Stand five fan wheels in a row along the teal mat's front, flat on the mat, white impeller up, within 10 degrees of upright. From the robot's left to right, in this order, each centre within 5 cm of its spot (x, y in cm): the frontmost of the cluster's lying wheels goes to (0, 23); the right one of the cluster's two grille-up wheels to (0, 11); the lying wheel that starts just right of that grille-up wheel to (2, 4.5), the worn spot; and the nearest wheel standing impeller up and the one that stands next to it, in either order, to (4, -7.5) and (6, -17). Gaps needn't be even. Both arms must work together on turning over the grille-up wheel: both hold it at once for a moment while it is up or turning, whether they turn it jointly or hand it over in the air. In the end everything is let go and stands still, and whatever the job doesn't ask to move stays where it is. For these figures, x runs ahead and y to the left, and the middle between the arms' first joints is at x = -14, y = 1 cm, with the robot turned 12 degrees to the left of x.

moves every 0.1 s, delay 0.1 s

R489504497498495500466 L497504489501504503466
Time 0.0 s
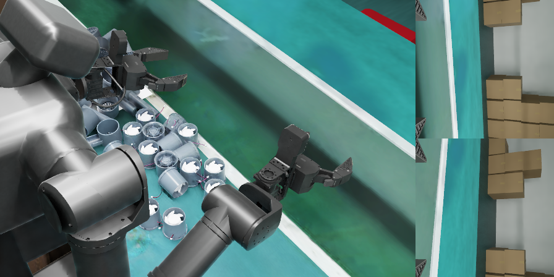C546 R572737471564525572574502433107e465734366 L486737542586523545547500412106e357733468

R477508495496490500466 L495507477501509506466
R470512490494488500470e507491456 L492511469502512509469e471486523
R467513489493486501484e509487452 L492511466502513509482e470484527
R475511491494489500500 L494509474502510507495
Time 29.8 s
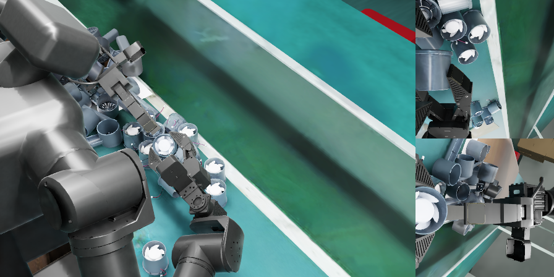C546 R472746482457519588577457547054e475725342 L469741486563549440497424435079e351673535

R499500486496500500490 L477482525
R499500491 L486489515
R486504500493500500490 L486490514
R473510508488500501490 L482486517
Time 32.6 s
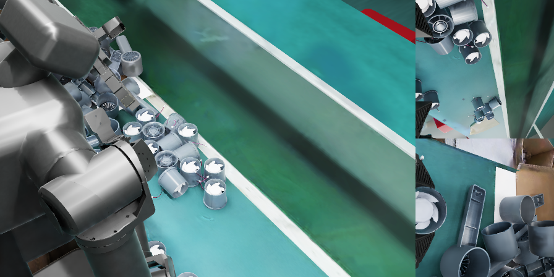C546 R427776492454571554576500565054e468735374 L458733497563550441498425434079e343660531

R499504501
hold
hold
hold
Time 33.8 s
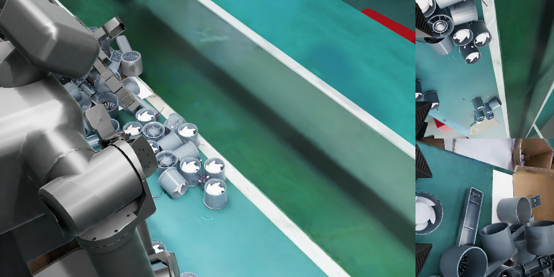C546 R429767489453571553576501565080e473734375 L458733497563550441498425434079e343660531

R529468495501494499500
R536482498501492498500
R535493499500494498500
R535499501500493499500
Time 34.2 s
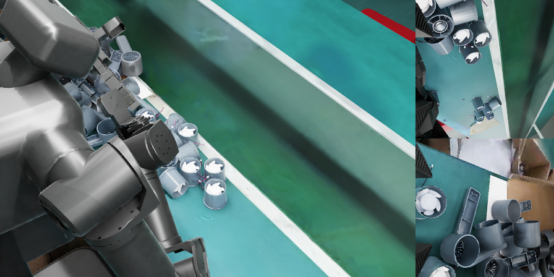C546 R440758488449571549569500572080e485730377 L458733497563550441498425434079e343660531

R536504500500491499500
R544508501500492498500
R529505501500496499500
R529505501500496499500
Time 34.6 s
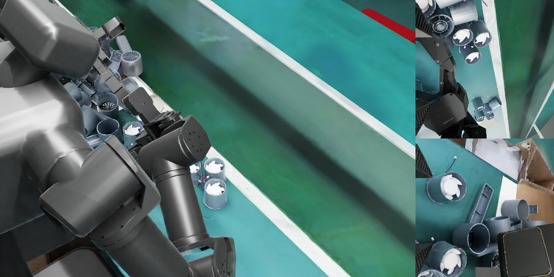C546 R452760489444571543561500579080e494726377 L458733497563550441498425434079e343660531

R530504499500491500500
R541507500500492499500
R529504501500495499500
R523504500499496499500
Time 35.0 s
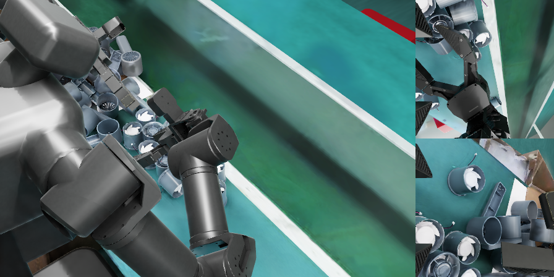C546 R463762489439571537552500586080e499723378 L458733497563550441498425434079e343660531

R520502500500495499500
R521503501500496499500
R517502500500497500500
R514502500499498500500
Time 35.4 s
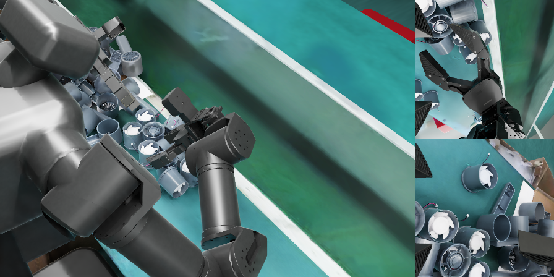C546 R469763489437571532546500589080e503720380 L458733497563550441498425434079e343660531

R512502500499498499500
R510501500500498499500
R508500500500498500500
R507501499500498500500
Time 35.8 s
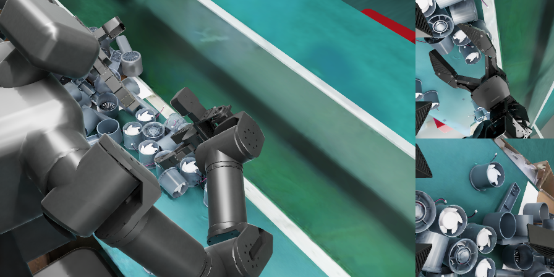C546 R472764489437571531544500590080e504719381 L458733497563550441498425434079e343660531

R508500500500498500500
R505500500
R503499501
hold
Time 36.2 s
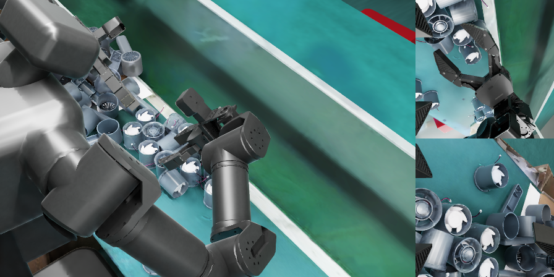C546 R474764489436571530542501591080e505719381 L458733497563550441498425434079e343660531

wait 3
R500499501500505499492 L503496500498502497500
R499499501499510499492 L505492499497505494500
R497500500498515499493 L508490499496507491500
R497501501498518498500 L509487498494508489500
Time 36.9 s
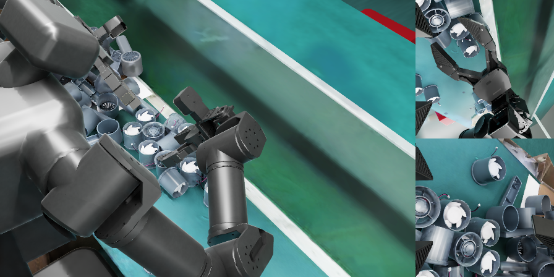C546 R475764490442572537554501584073e503720379 L459730496563543435488423438079e345663532

R495500500498518498500 L510486499494508488500
R494499500498518499500 L510487500494508488500
R494498501499518499500 L510487500494508488500
R494499502499518499500 L510487500494508488500
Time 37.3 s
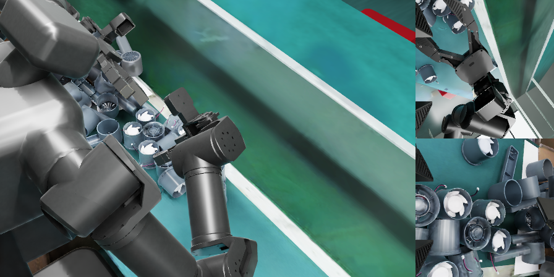C546 R474764491456575549575501566073e496725376 L462724495560526424467422447079e349670534

R494499501498518499500 L510486499495508488500
R493499501498518499500 L510486499495508488500
R492499502498518499500 L510485499494508488500
R491499502498518499500 L511486500494508488500
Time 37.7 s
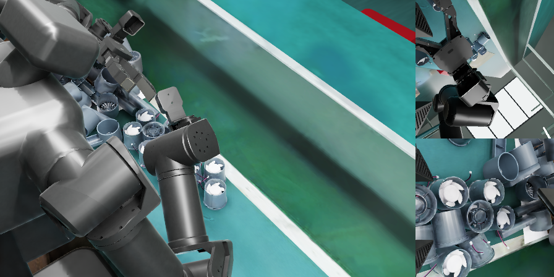C546 R474764491473578556590500543073e487729378 L465719494553510415448425459079e356678536

R492498502499515500500 L511486500494508488500
R492499501499512500500 L510487500494507488500
R496501500499507500500 L507492500497504492500
R494500500 L506494500498503494500
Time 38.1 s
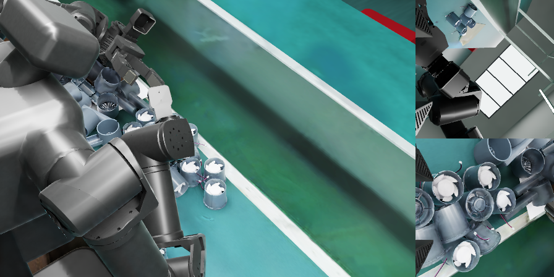C546 R472763492484579559596500527073e479732381 L468714494544496410434432470079e363686537

L505491500497504493500
L506492499496505493500
L505494500498504495500
L506494500498503495500
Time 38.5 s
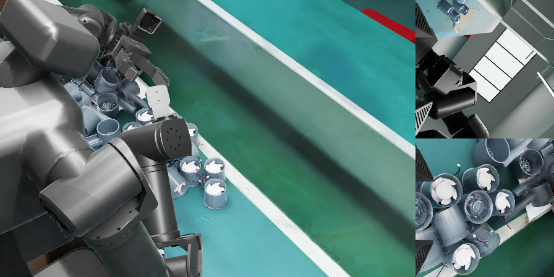C546 R472763492484579559596500527073e478733382 L469711493538490408426436477079e368690537

L505493500497503494500
L505493499497504494500
L504496500499502497500
L503498500
